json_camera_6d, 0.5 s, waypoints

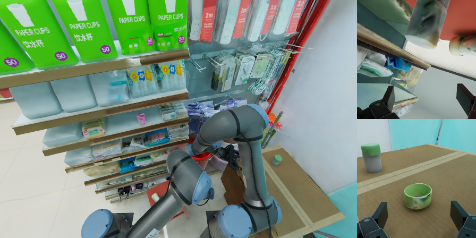R 460 318 1011, 89 45 -10, -41 67 -63, 80. L -58 511 1103, -91 2 41, -14 92 -37, 81. Camera 1786, -3 -69 -72
{"right": {"position": [0.460, 0.318, 1.011], "rotation": [0.212, -0.597, -0.774, -0.405, 0.667, -0.625], "gripper": 0.080}, "left": {"position": [-0.058, 0.511, 1.103], "rotation": [0.382, 0.396, 0.835, -0.140, 0.918, -0.371], "gripper": 0.081}}

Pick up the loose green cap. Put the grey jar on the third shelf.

{"right": {"position": [0.460, 0.318, 1.011], "rotation": [0.212, -0.598, -0.773, -0.406, 0.666, -0.626], "gripper": 0.080}, "left": {"position": [-0.004, 0.546, 1.175], "rotation": [-0.031, 0.688, 0.725, -0.073, 0.722, -0.688], "gripper": 0.080}}
